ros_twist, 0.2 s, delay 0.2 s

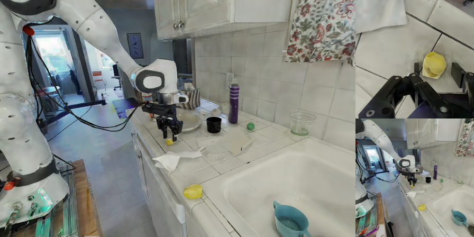R 500 -62 236, -3 -1 -100, -35 94 0, 53. Camera 172 -698 614, 47 80 -37, 84 -53 -7

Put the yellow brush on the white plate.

twist: {linear: {x: 0.000, y: -0.003, z: -0.001}, angular: {x: 0.00, y: 0.00, z: 0.00}}
gripper: {position: 0.026}
